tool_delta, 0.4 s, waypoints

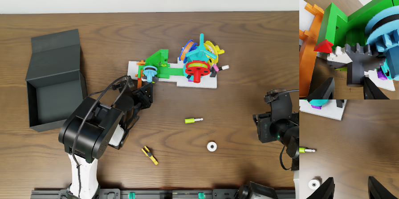R 310 701 191, -11 81 57, 98 0 19, 36. L -22 864 350, 46 33 82, 67 -74 -7, 30. Camera 915, -2 94 33, 100 2 0

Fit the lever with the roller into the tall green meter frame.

R500500500500499501501 L503506504497500502499
